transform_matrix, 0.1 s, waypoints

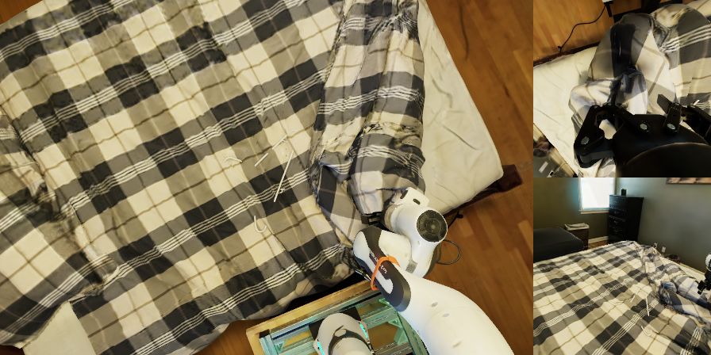R 323 -268 150, -1 -1 -100, 20 98 -1, 85. Camera 536 47 1192, 4 -2 -100, -38 -93 0
matrix: -0.979 0.201 -0.009 0.323 0.201 0.979 -0.008 -0.268 0.007 -0.010 -1.000 0.150; gripper: 0.085

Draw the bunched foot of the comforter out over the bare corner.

matrix: -0.978 0.210 -0.002 0.329 0.210 0.978 0.000 -0.270 0.002 -0.001 -1.000 0.131
